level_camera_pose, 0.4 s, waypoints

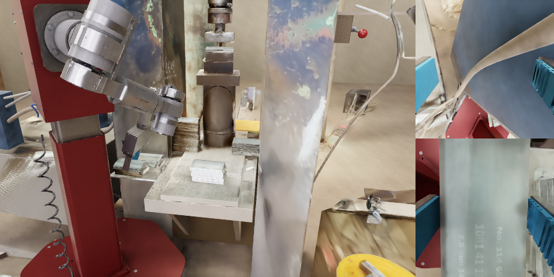R -298 529 1071, -35 93 12, 25 -3 97, 65. L -444 75 1396, 48 83 28, 84 -35 -41, 74. Camera 550, 0 37 93, 100 0 0
R425632518465593512525497597065 L389519599548583528584465459074

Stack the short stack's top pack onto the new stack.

R425632518465593512525497597029
